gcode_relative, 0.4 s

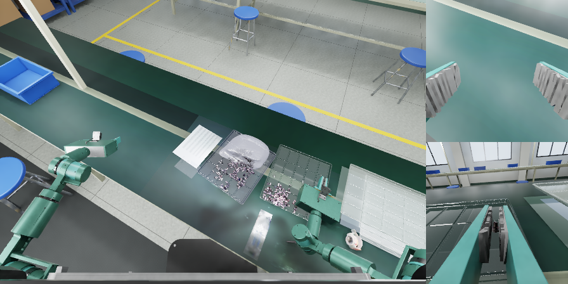R 405 -475 31, 86 -49 -15, -50 -86 -7, 8. L 563 454 105, 76 -2 -65, -1 -100 2, 80. Base. Camera 61 -2 842, 56 0 -83, 0 -100 0

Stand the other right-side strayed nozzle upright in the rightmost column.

T1 G91 G1 X-0.8 Y0.4 Z-6.5 A-0.9 B-1.7 C-0.1 S25.6
